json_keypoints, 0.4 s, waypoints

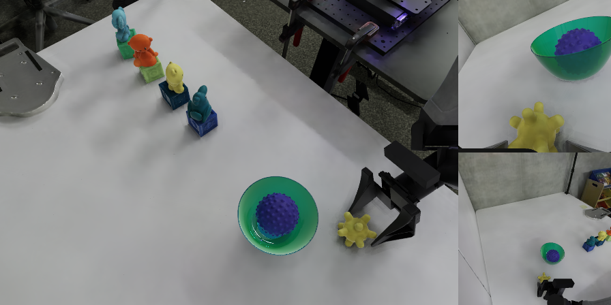R 470 337 23, 94 -19 -27, -28 -89 -35, 71. Camera 756 258 627, -29 -34 -89, -75 66 -1
{"arm": {"points": [357.1, 359.9, 55.5, 483.1, 378.0, 38.7, 457.6, 296.6, 6.7]}}

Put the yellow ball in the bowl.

{"arm": {"points": [367.6, 359.7, 58.2, 494.1, 379.4, 43.0, 468.2, 295.4, 9.7]}}
